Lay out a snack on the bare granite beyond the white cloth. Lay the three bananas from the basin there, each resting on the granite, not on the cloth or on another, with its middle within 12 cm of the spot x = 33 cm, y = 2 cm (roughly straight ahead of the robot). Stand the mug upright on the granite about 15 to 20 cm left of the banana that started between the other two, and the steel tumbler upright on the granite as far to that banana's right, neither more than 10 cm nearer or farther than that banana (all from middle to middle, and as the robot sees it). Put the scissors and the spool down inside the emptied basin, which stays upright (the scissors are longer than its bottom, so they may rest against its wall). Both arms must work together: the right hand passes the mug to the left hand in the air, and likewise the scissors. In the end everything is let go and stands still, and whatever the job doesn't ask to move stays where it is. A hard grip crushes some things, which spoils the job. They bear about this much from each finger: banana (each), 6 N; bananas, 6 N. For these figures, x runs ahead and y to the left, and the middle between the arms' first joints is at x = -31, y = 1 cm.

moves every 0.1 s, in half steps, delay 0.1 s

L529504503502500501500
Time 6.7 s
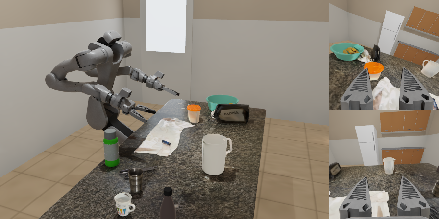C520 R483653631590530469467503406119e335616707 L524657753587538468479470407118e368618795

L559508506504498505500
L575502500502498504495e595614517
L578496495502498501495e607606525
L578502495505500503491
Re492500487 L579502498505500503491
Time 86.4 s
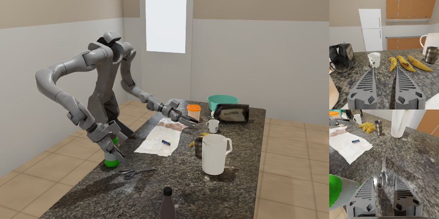C520 R451690575554581524539501408077e349605618 L550694704584533457454502411077e439648814

L439500461510514514495
L439500461509514511494
L439498461509512511500
L441496459508512513495
L443494459507512512500
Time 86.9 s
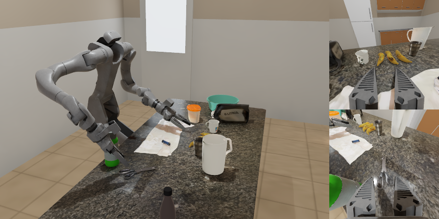C520 R451690575554581524539501408077e349605618 L535693694575545452444504417068e439649814

L443494459507512512494
L442494458508512513500
L442492458509512511495
L444490457508512510500
L444492457507514512495e496520456
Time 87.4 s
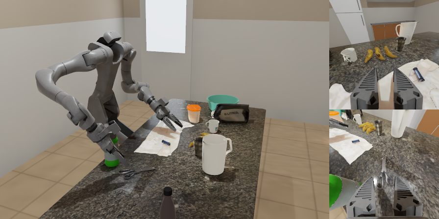C520 R451690575554581524539501408077e349605618 L520692684565556448436504423060e440652808

L442492458507514512500e495520451
L442492458507512512495
L442490458508512513500
L448490459508512510494
L456490465504510508500
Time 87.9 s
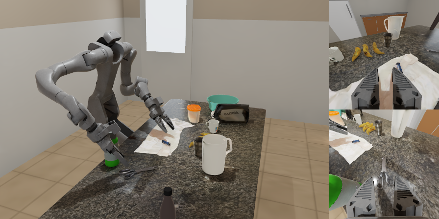C520 R451690575554581524539501408077e349605618 L506691674553566446427502431051e440656796

L463492472504508508500
L477496484502504504500
L480496484502504504500e513502485
L480500486502504504500e517500485
L485498487502504504500
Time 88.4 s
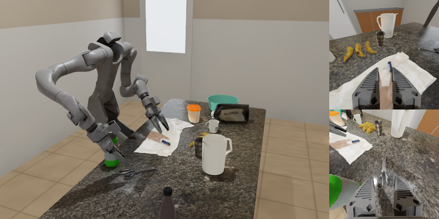C520 R451690575554581524539501408077e349605618 L499690669547570446424501435048e441658787

L483500489502504504500
L488498492
L490500493502504501500
L486502493502504504500e521498497
L491502496
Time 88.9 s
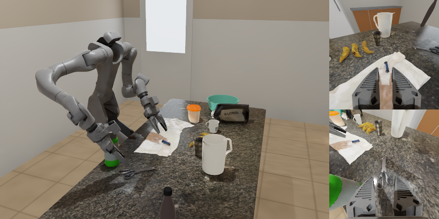C520 R451690575554581524539501408077e349605618 L496689666544571446423499437048e444658785

L493500495502504501500
L491500496
hold
L499504502
L497502501
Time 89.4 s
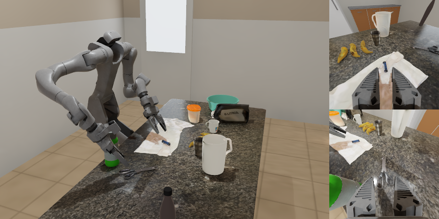C520 R451690575554581524539501408077e349605618 L495689665543572445422499438048e447657784

L496502502
hold
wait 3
L513520485503498502495
L526540469507496505495
L530540463505496503494
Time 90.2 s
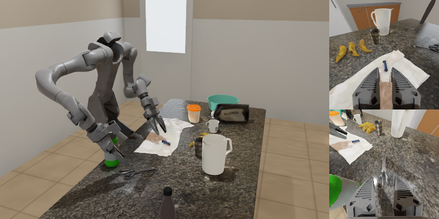C520 R451690575554581524539501408077e349605618 L496693664542574447422499438045e448657783

L529532464502498504500
L525526474e511498476
L522520479e504498483
L510518482
L509514487
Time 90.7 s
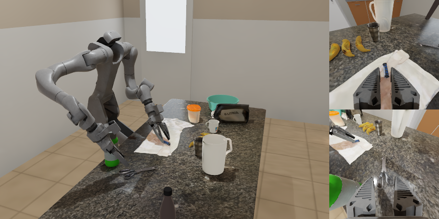C520 R451690575554581524539501408077e349605618 L501701658540576449422499437040e452657777

L511512491
L510510492
L508504496501498498495
L506500499501498498495
L504498498500500500494
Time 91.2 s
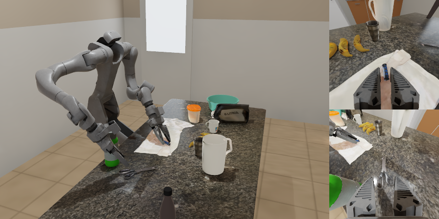C520 R451690574554581524539501408077e349605618 L502703656541576450423499436036e454656776

L503500499500500500494
L501500498500500500494
L501500498500500500494
L501498498500500500494
L501498498500500500494
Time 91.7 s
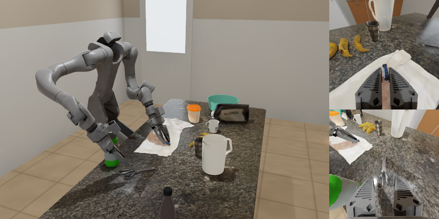C520 R451690574554581524539501408077e349605618 L502703656540576450423499436025e454656776

L500500500500500500494
L502500501501500498494
L502500501501500498494
L500500500500500500494
L500502500500500500495
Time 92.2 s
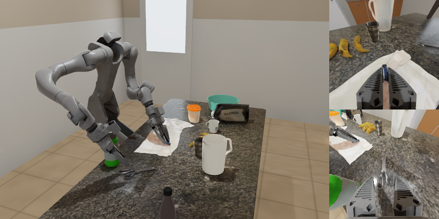C520 R451690574554581524539501408077e349605618 L502703656541576450423499436017e454656776

L500502500500500500507
L507480505497500498500
L513458506493500495500
L517430511490500493500
L518412512488500492500
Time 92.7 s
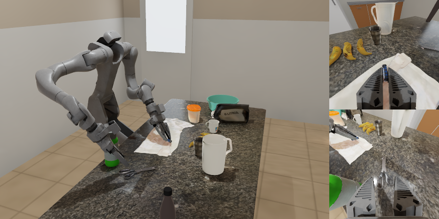C520 R451690574554581524539501408077e349605618 L505697657543574448423499436017e454656777

L509444508493500495500
L497482501
L494500498
L496500499
L496500499
